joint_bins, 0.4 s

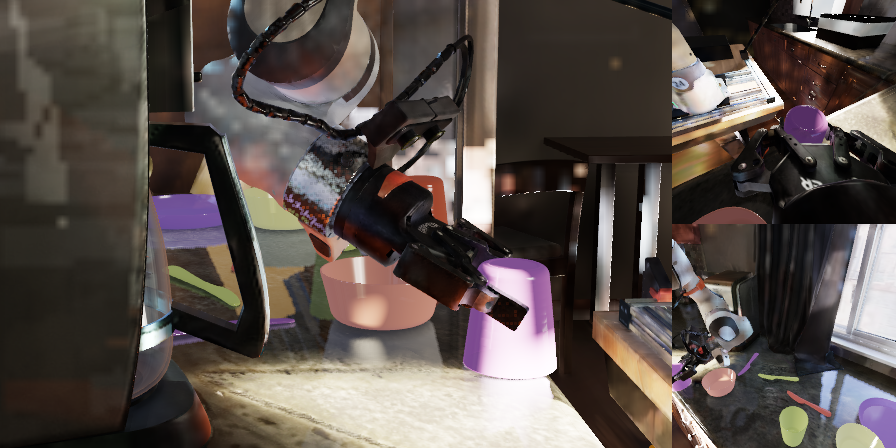R joints 16 22 -3 -122 34 90 20, 307 225 52, -80 39 -46, 43 90 1, 65. Camera 479 1007 271, -2 -98 -19, -100 2 0

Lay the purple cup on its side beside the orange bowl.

128 76 127 109 115 142 154 71
